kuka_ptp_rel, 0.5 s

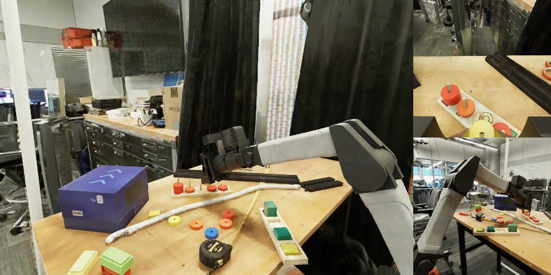R joints -1 120 98 -3 0 0, 605 -14 64, 91 -2 -41, -2 -100 1, 32. Camera 67 476 393, 72 -66 -23, -68 -73 -2

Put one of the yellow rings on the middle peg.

PTP_REL {A1 -0.02, A2 3.85, A3 4.00, A4 0.20, A5 -0.09, A6 -0.16}
GRIP(19.5)
